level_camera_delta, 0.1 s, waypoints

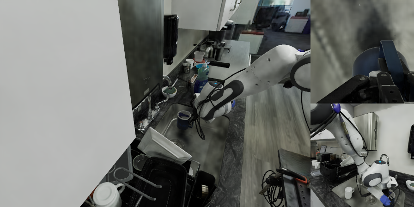R 225 712 755, -21 96 20, -68 0 -73, 14. Camera 667, -1 59 81, 100 2 0

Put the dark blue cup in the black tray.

R510400480499500499486
